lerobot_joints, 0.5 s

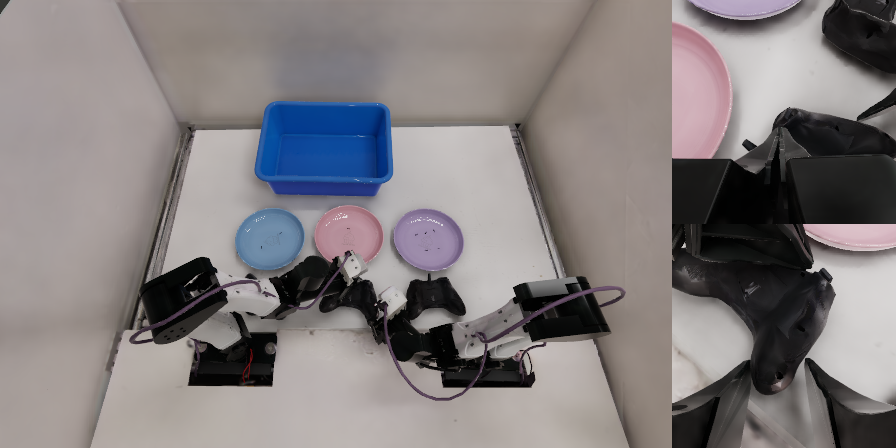R joints 97 77 10 34 52 27, 91 -42 38, 72 60 -35, 64 -77 0, 42. L joints -59 80 17 41 5 3, 167 -2 58, 40 -84 -37, -90 -43 0, 2. Camera -175 39 967, 49 2 -87, 3 -100 -1
{"right_j1.pos": 96.8, "right_j2.pos": 76.7, "right_j3.pos": 9.5, "right_j4.pos": 34.0, "right_j5.pos": 51.6, "right_j6.pos": 26.8, "right_grip.pos": 44, "left_j1.pos": -59.1, "left_j2.pos": 80.0, "left_j3.pos": 16.6, "left_j4.pos": 40.9, "left_j5.pos": 5.1, "left_j6.pos": 2.7, "left_grip.pos": 3}

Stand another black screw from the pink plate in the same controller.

{"right_j1.pos": 96.8, "right_j2.pos": 76.7, "right_j3.pos": 9.5, "right_j4.pos": 34.0, "right_j5.pos": 51.6, "right_j6.pos": 26.8, "right_grip.pos": 41, "left_j1.pos": -59.1, "left_j2.pos": 80.3, "left_j3.pos": 16.5, "left_j4.pos": 41.2, "left_j5.pos": 5.0, "left_j6.pos": 2.5, "left_grip.pos": 18}
